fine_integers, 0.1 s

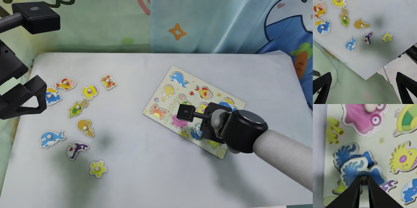R 396 -249 41, 11 -1 -99, 94 -33 11, 11. L 398 148 316, -2 -3 -100, -69 -72 3, 89. Camera 251 -48 607, 37 -7 -93, -5 -100 6
39573,-24852,4057,24983,17746,1324,1072,39756,14794,31585,28842,-11641,-65,8917

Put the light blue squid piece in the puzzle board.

39534,-24582,3651,24983,17759,1387,0,39756,14794,31585,28842,-11642,-65,8917
